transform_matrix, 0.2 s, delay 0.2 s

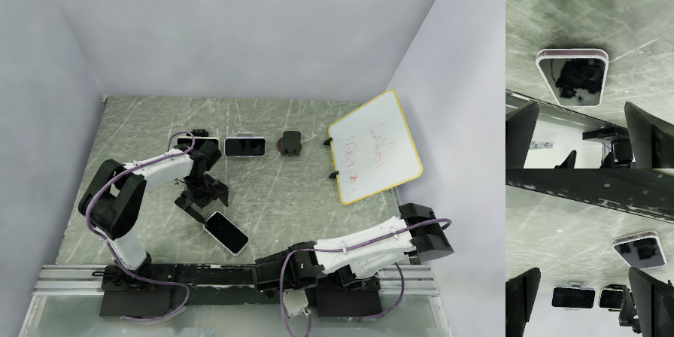R 43 -90 89, 26 8 -96, -33 94 -1, 87. L 190 96 63, -14 -16 -98, 76 -66 0, 87. Camera -199 26 965, 52 -5 -85, -1 -100 5
right matrix: -0.907 -0.332 0.260 0.043 -0.322 0.943 0.082 -0.090 -0.273 -0.009 -0.962 0.089; gripper: 0.087
left matrix: 0.641 0.755 -0.136 0.190 0.737 -0.656 -0.164 0.096 -0.213 0.005 -0.977 0.063; gripper: 0.087

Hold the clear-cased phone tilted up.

right matrix: -0.907 -0.332 0.260 0.043 -0.322 0.943 0.082 -0.090 -0.272 -0.009 -0.962 0.089
left matrix: 0.628 0.757 -0.181 0.177 0.734 -0.653 -0.187 0.096 -0.260 -0.016 -0.966 0.054
